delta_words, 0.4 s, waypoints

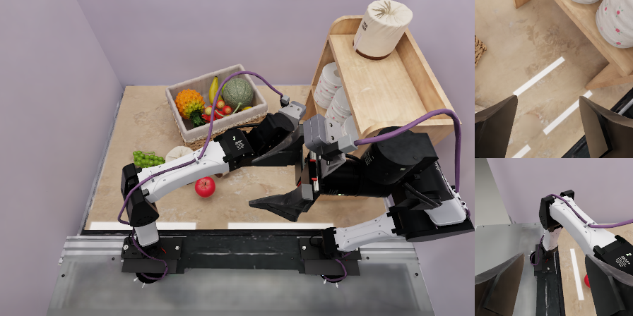R 31 401 176, -100 2 7, 7 0 100, 70. L 145 657 409, 59 54 61, 77 -14 -62, 69. Camera 945, 0 88 48, 100 0 0

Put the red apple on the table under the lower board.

R right 0 tipaway 0 close 1 L left 167 down 98 near 48 tipaway 17 ccw 23 tipleft 25 open 1
